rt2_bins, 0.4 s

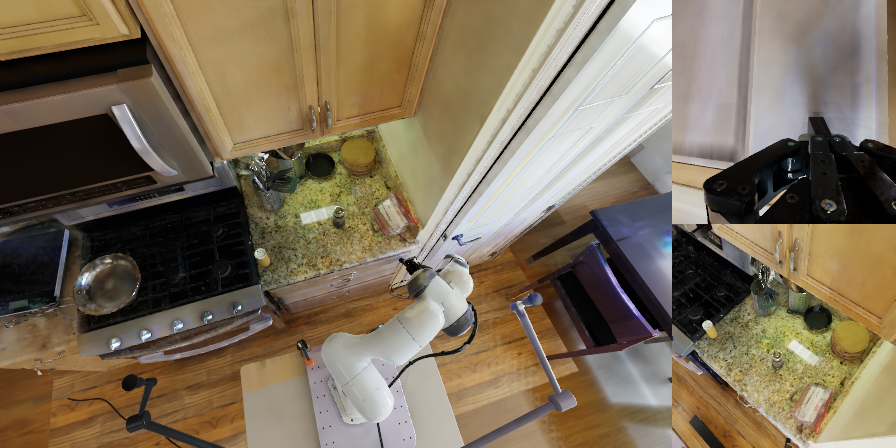R 433 -391 -105, 76 47 -44, 48 4 88, 0. Camera 4 59 1400, 42 -11 -90, -25 -97 0

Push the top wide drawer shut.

0 135 128 128 128 128 128 255
